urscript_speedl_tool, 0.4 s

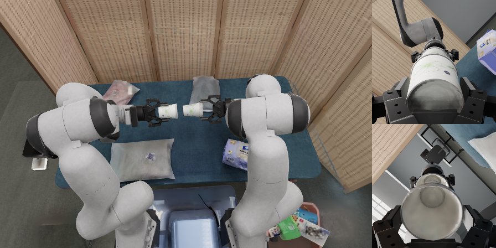R 69 879 638, -100 0 -6, 5 69 -72, 72. L -100 876 626, 100 0 7, 5 73 -68, 62. Camera 1121, -1 84 54, 100 1 0

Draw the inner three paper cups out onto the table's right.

speedl(in_tool([0.000, 0.000, -0.002, -0.01, 0.02, 0.00]), a=5) # right
rq_move(39) # right
speedl(in_tool([-0.001, 0.000, -0.001, 0.00, 0.00, 0.00]), a=5) # left
rq_move(69) # left
